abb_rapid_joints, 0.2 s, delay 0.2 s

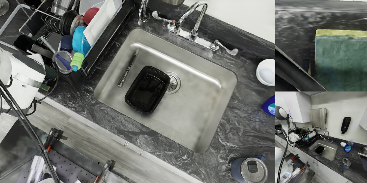R joints 25 23 8 -142 -61 170 88, 372 294 11, 20 1 -98, -4 100 0, 87. Camera 255 -222 943, 26 15 -95, 48 -88 0
MoveAbsJ [24.8,22.8,7.5,-142.3,-61.2,170.1,87.7], vmax, fine, tool0;
g_MoveTo 86.8;

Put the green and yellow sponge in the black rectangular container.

MoveAbsJ [24.8,22.7,7.5,-142.4,-61.2,170.1,87.7], vmax, fine, tool0;
g_MoveTo 83.2;
